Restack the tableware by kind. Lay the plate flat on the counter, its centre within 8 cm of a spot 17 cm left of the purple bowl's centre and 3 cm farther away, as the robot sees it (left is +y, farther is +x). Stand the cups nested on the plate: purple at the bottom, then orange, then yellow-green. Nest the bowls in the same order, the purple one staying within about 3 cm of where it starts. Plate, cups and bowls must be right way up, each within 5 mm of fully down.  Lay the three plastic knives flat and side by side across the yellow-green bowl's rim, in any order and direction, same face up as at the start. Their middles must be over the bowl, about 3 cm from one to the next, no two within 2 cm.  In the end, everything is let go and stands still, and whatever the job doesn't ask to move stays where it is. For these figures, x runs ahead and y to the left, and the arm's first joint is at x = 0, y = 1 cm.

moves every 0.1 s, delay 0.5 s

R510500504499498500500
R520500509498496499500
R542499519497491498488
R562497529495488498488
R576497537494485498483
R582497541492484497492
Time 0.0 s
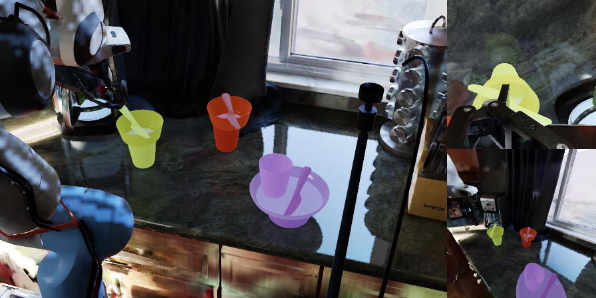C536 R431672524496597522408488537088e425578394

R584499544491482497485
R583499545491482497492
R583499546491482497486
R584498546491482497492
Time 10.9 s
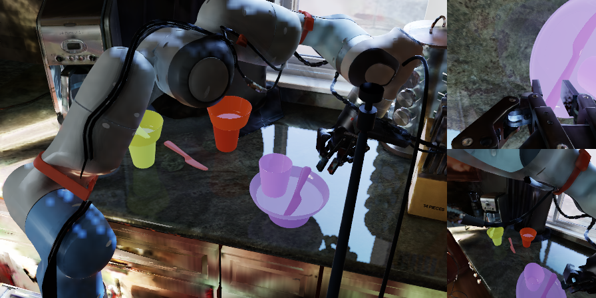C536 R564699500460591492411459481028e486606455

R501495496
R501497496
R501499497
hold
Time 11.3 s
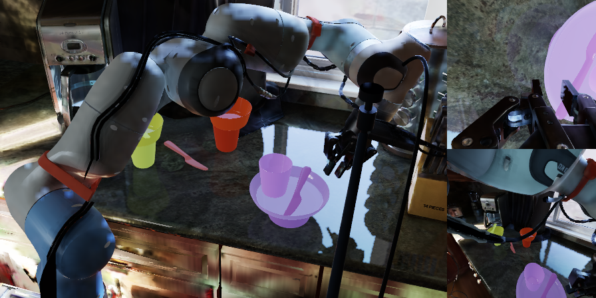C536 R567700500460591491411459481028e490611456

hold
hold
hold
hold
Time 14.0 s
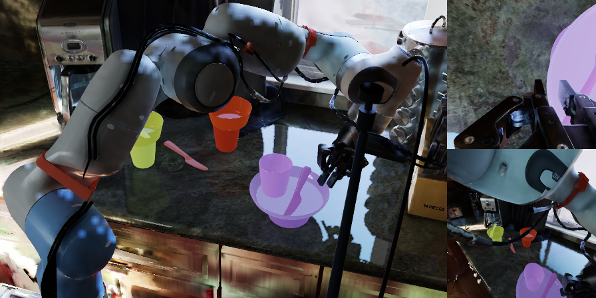C536 R563708499459591492411458481023e488609456

R503499501
R503499501
R503499500
R503499500
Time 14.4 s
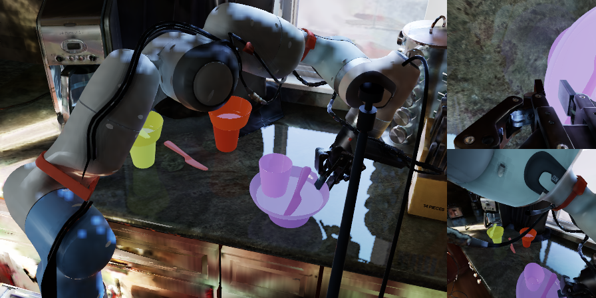C536 R562709498458591492411457481023e487608456

R503499500
R502499500
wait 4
R501501499499500501477
R500501499499500501477
R500501499499500501481
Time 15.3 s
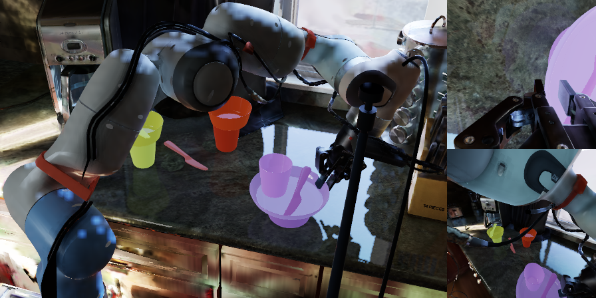C536 R562709498459591492411458481023e487608456

R500501499499500501492
R500493500
R500484500
R489478505500498500500
R478475509500497500497
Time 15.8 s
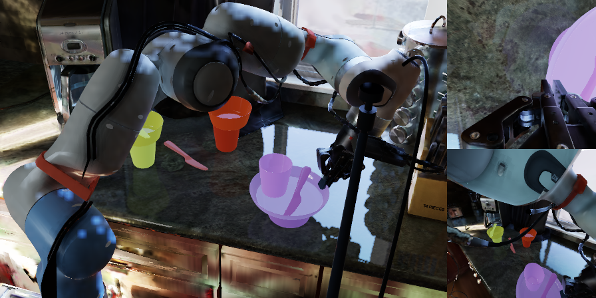C536 R562709498459591491411458481006e487608456

R460480516501494500497
R444486521501492500497
R432493523501490500497
R428497523501490499497
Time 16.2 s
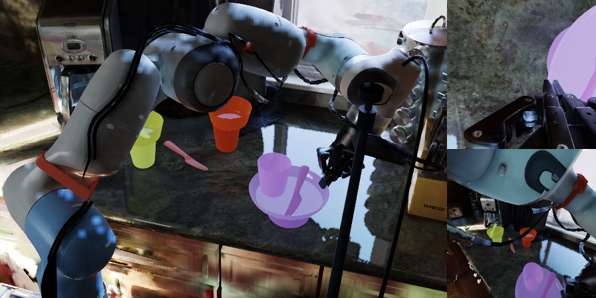C536 R562708498458590490412457480003e487608456

R427499521501491499497
R428499519501491499497
R431501517502492498497
R434503516502493498497
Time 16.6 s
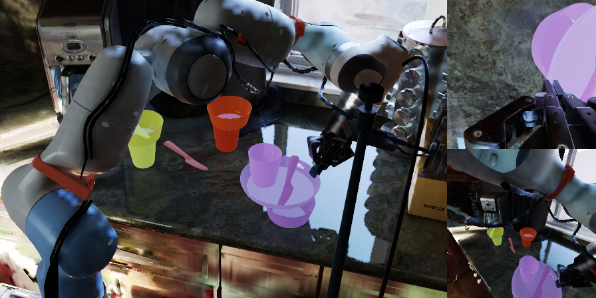C536 R555703504459590488414457475003e483604457

R448516509501495498497
R462528503501498498497
R477534497
R486536495
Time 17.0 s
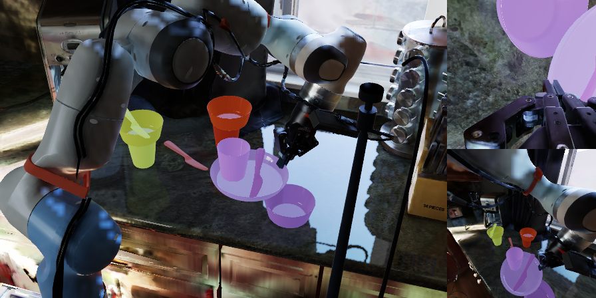C536 R536704513459590482418456464003e474598458

R491530496
R493524498
R493518500
R493515501
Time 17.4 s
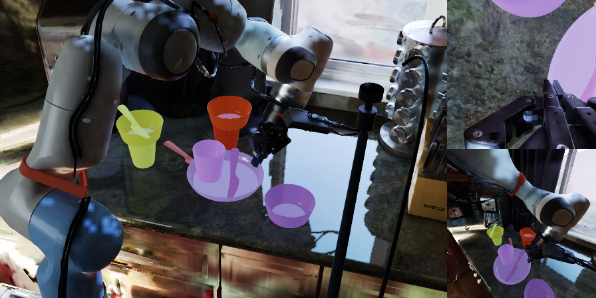C536 R523709518461590480421456458003e469595459

R493510502
R493506502
R493503502
R493501502
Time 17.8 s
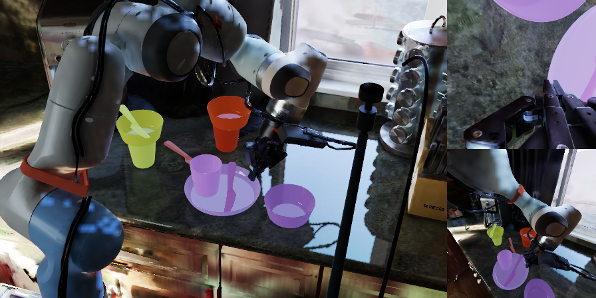C536 R522717516462590480420456458003e470596460

R493501502
R493500501
R494498500
R495498499
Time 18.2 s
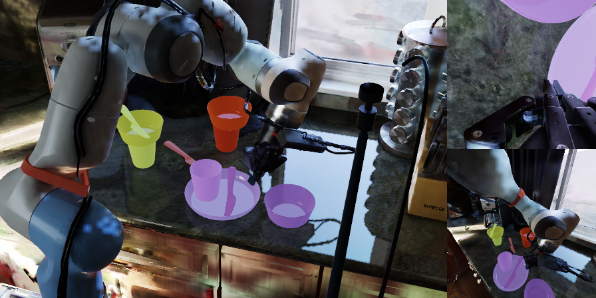C536 R522720516462590479420457459003e471597461

R497498499
R498498499
hold
hold
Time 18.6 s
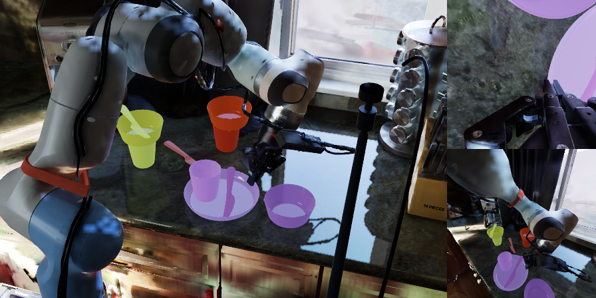C536 R521721517462590480420457458003e470597461

hold
hold
hold
R501500501500500500514
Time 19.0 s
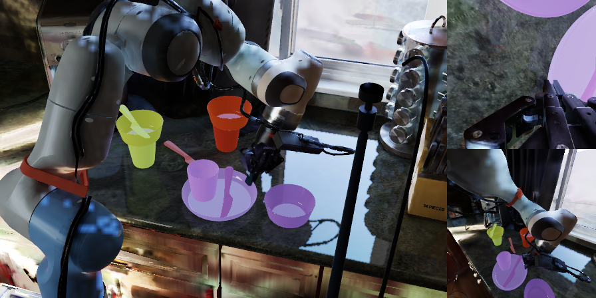C536 R520721517462591482419458458003e470596460

R501500501500500500509
R501500501500500500507
hold
R504491503
R507483505
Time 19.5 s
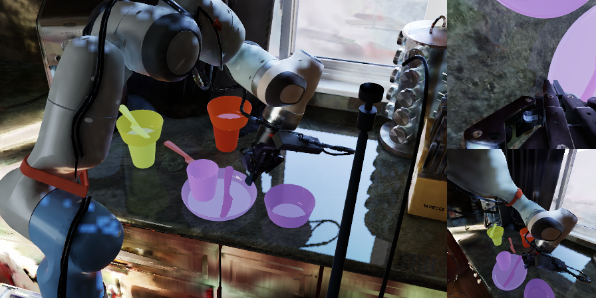C536 R520721516462591482419458458004e470596460

R510467517500503498500
R510455526500507498500
R508445539500511496509
R506441549500514496509
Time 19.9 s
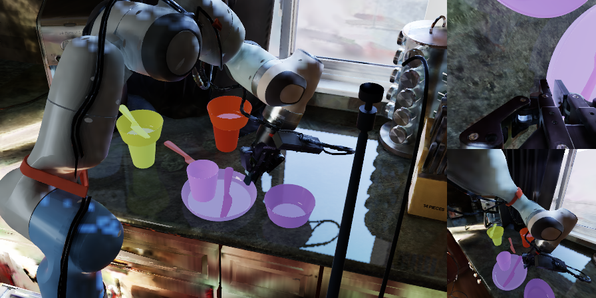C536 R520720517462591482419458458012e469596459

R504441555499515495511
R503444559499516495505
R503451563499517494505
R504457566499517494500
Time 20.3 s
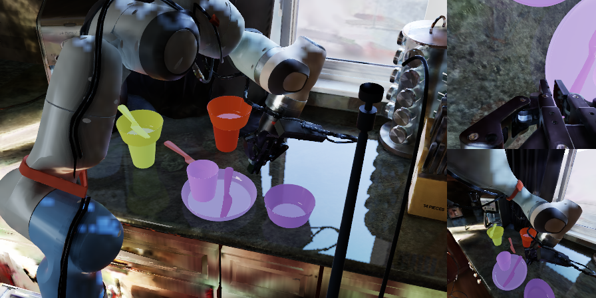C536 R522712521464592485417461461013e469595458

R506469562498515495500
R507480558498513496500
R508492547497510498500
R508499537497507498500
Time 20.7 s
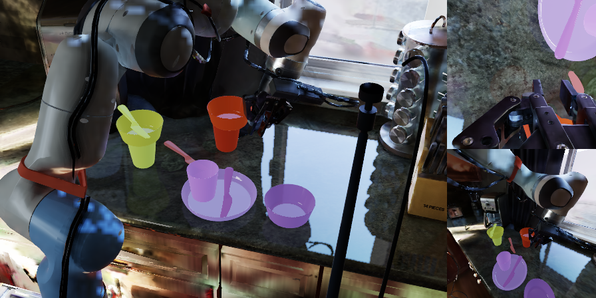C536 R524693537467594493409467475026e467594459

R507504524497504499500
R505506515497502500500
R503505508
R502505505
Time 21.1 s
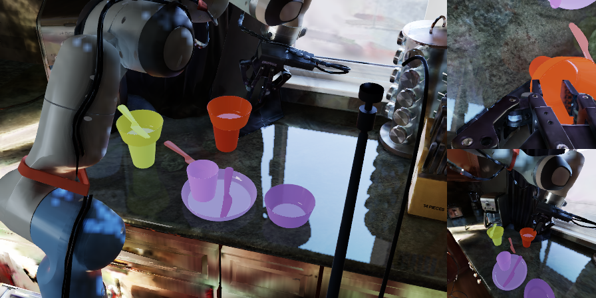C536 R524680554472596500404472489028e466596462

R501504504
R501505503
R502505503
R502504503
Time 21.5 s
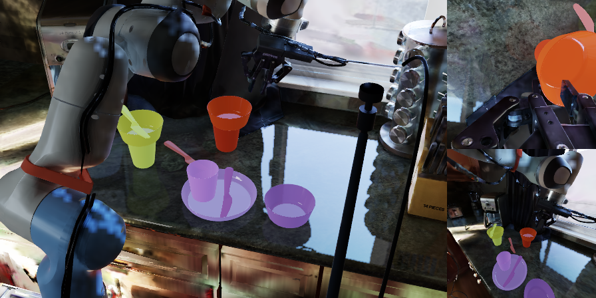C536 R525679560473596501404473494028e468601467

R502502502
hold
hold
R499498499
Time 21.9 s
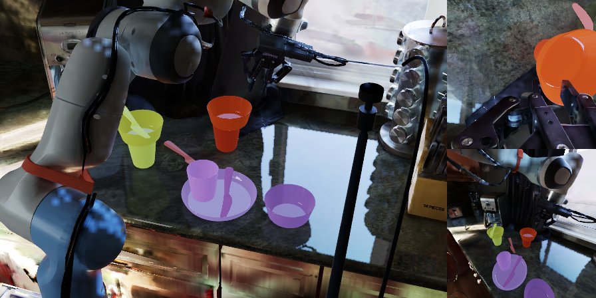C536 R525680561473596499404473495028e469602468

R499499499
R499499498
R499499498
R499499498
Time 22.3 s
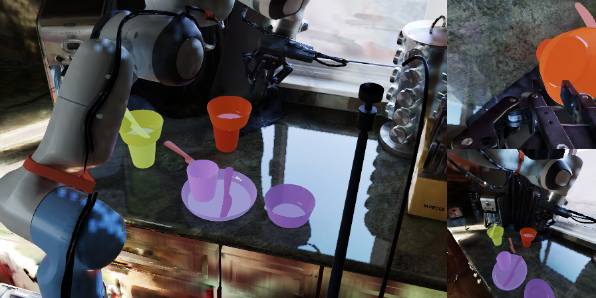C536 R526681562473596498404473495028e470604469

R499499498
R499499498
R496507498
R494515498
R491525498500500500493
R490533499501500499493
R491531499501499499495
R491526499
R493519499
R495515499
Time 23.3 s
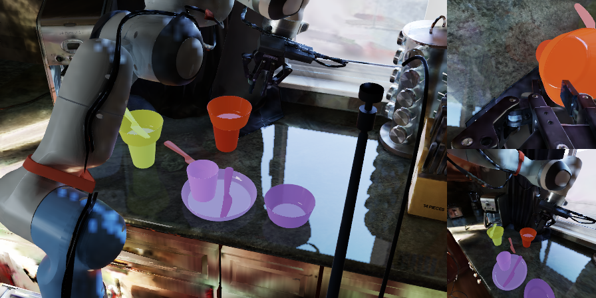C536 R525682561472596498404472495027e469604469

R496510500
R497506500
R498503500
R498501500503499499500
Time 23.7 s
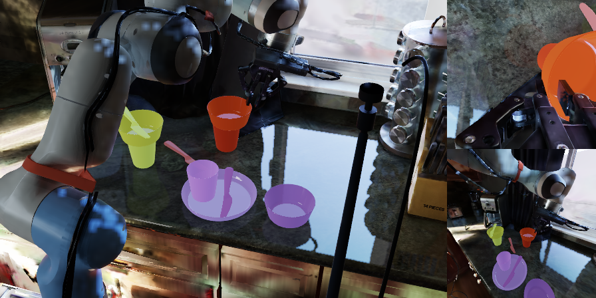C536 R523690561472596497404472496021e469604470

R498501500503499499500
R497501500
R497500499
hold
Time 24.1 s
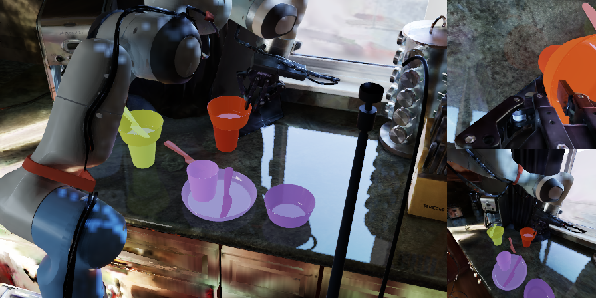C536 R522693561472596496404472496021e468604470

hold
hold
hold
R502501501
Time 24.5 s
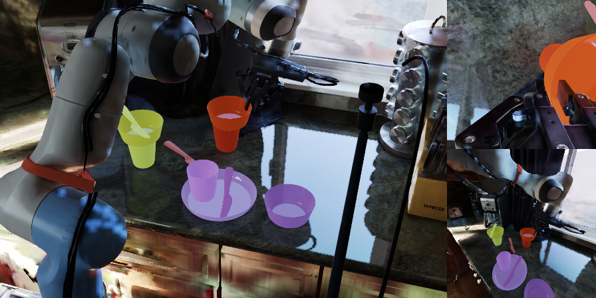C536 R522694561473596498404473496021e468603470

R502501501
R502500501500500500479
R502500501500500500479
R501500501500500500484
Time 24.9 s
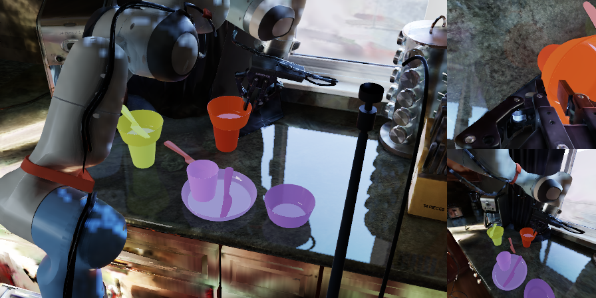C536 R521693561473596499404473495021e467602469

R501500501500500500494
R502491499
R503482497
R512481478
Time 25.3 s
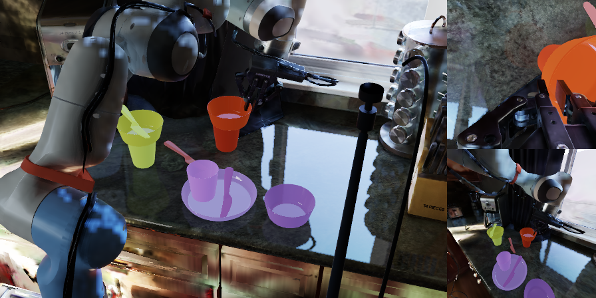C536 R521693561473596499404473495012e467602469

R520481459
R528488437
R532494422
R532499414
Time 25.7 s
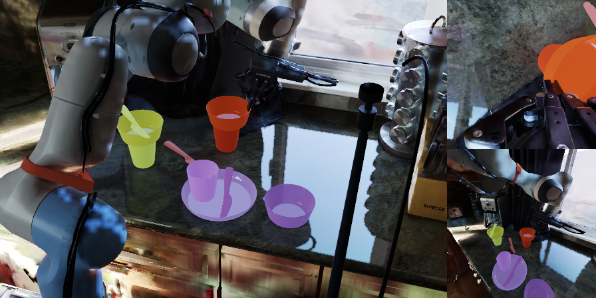C536 R522693561473596499404473495002e467602468

R530503414
R529505416
R528507418
R529507420
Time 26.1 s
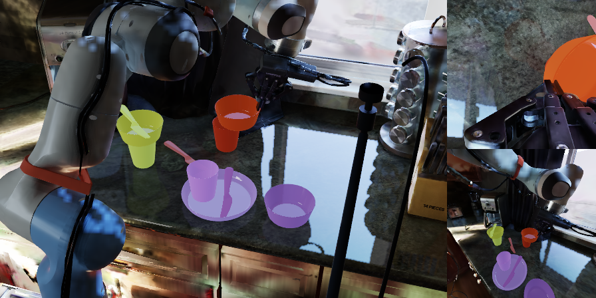C536 R529689552473596501404474495002e468598464

R529508420
R529507424
R528507428
R521513443
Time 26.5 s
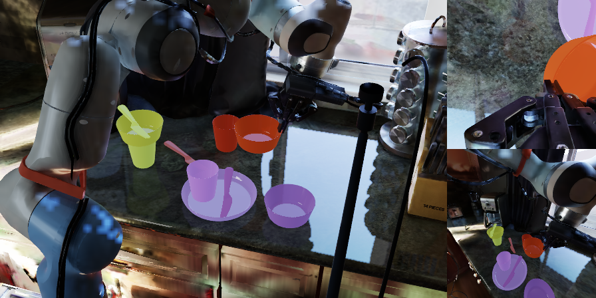C536 R539690531472596500404472495002e469593455

R515520458
R507529476
R502536488498498499498
R500535495498499499498
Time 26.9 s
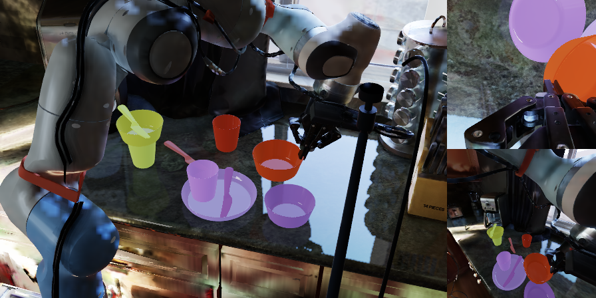C536 R551693504472596500404472495002e471590448

R501533498
R502526500
R502520501
R502512502
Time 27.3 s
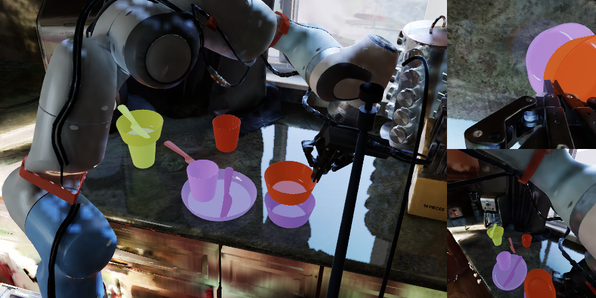C536 R556699492472596501404472495002e473589445

R502506502
R501503502
R501501502
R501501502
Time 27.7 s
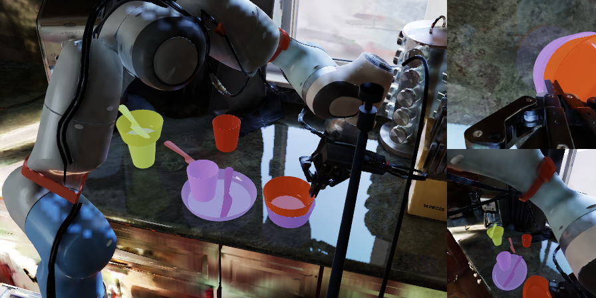C536 R555709491473596499404473495002e474591447

hold
hold
hold
hold
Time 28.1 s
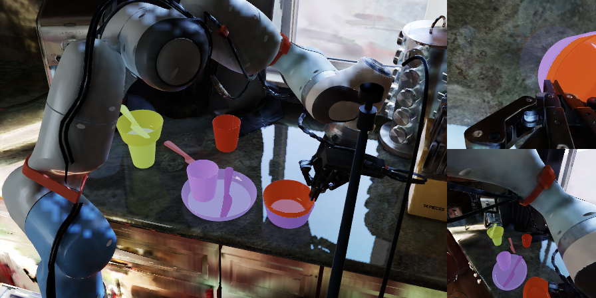C536 R555711491473596499404473495002e475592447

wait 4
R501499499499500500514
R501499499499500500511
R501499500499500500508
hold
R502490501
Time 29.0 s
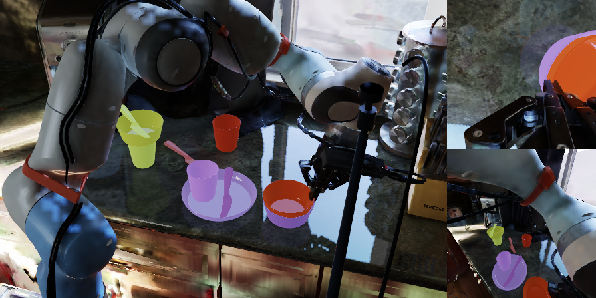C536 R555711491473596499404473495002e475592448

R503481501
R485475510
R466471518
R445471527499502501500
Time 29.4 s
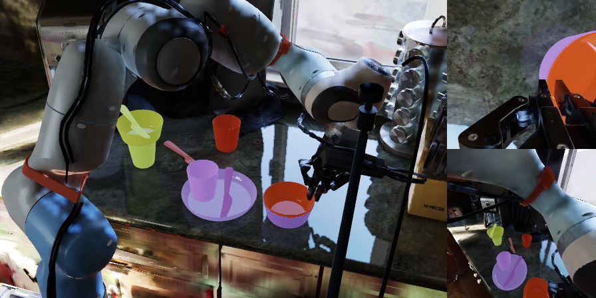C536 R555711491473596499404473495014e475592448

R430472531499503501500
R421474530499504501505
R419475527498504500505
R421476525499504499505
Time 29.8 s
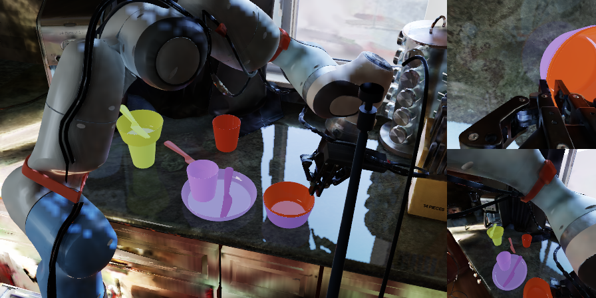C536 R556708493474597499404474494013e474592448

R423477525499504499500
R425478524499504498500
R426479525499504498500
R427479525499505498500
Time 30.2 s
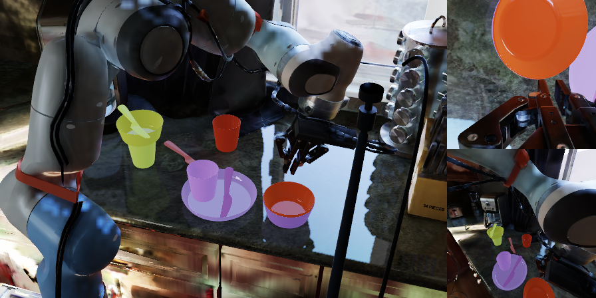C536 R542701504473596500404473495015e467587447

R428480526499505498500
R428480526500505498505
R429480527500505498505
R430480527500505498506
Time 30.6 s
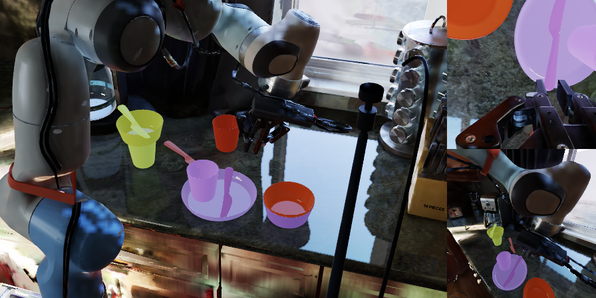C536 R518694518471596500404471497020e456581442

R431481527500505498500
R439483523500505499500
R447486519500505499500
R462489512500504499500
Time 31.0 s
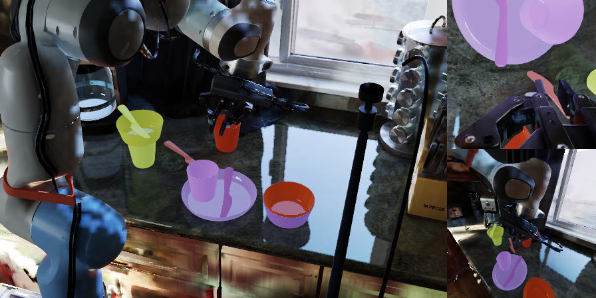C536 R497688529472596499404472499023e449579439

R474492508500504499500
R485494503500503499500
R493496500500503499500
R496497498500503499500
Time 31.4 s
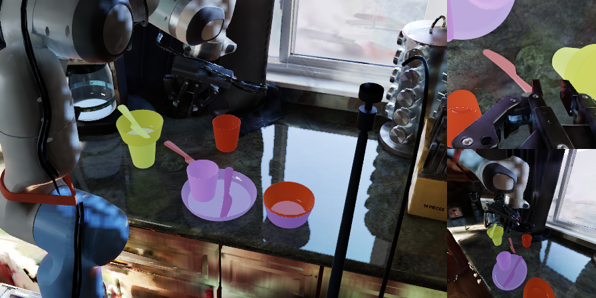C536 R477683539472596500404472501027e444577438

R497497498500503499500
R497497498
R497497498
R497497497
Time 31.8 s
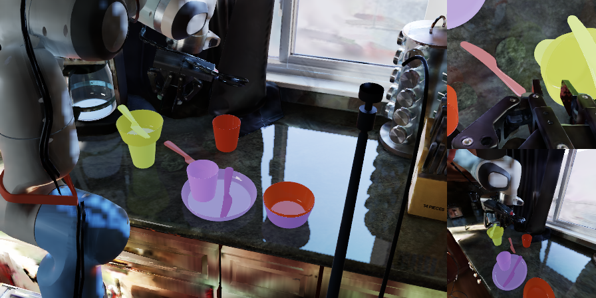C536 R469681542473596500404473502027e442577437

R498498497
R499500496
R501502496
R502502496
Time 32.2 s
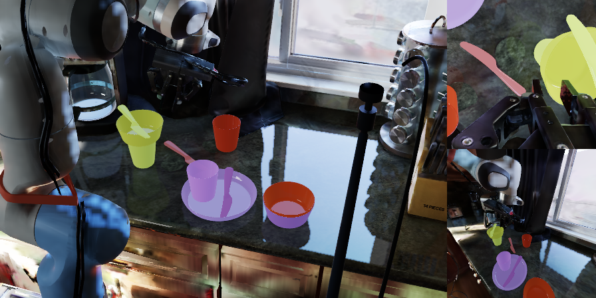C536 R469681542473596500404473504027e442577437

R502502498
hold
hold
hold
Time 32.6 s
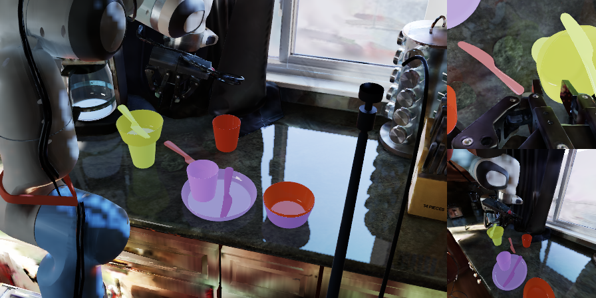C536 R468679543473596501404473505027e442577436

hold
hold
hold
R499508500
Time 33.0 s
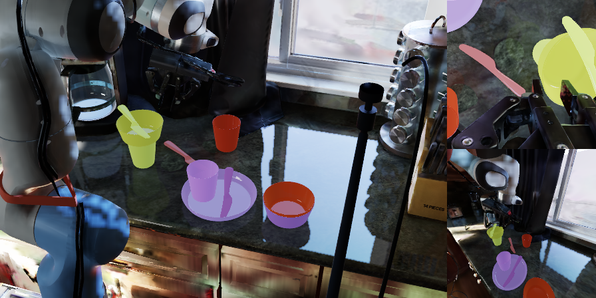C536 R468680542473596501404473505027e442577436

R497516500
R494526500500499500494
R492533500500499500494
R492531501500499500495
R493527502
R494520503
R494516504
R495511504
R496508504
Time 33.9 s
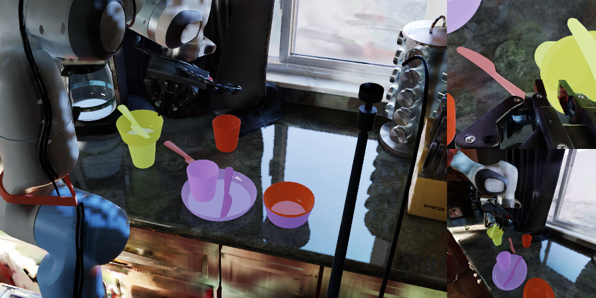C536 R467685541474597501404474505021e442577436

R496505504
R496504504
R496503504
R498502503
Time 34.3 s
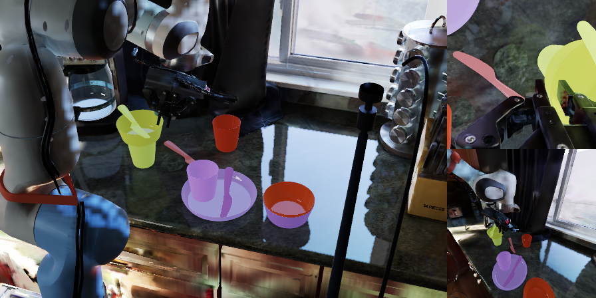C536 R466692541475597501403475506021e442577438

R500501502
R501500502
R502499502
R501498502
